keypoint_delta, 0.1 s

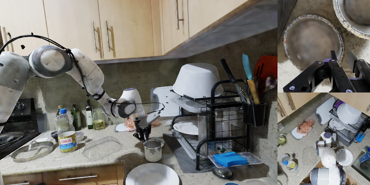R 14 405 863, 20 97 16, -74 26 -62, 26. Camera 457, -1 12 99, 100 8 0

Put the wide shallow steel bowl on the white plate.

R504521500499500499506499504
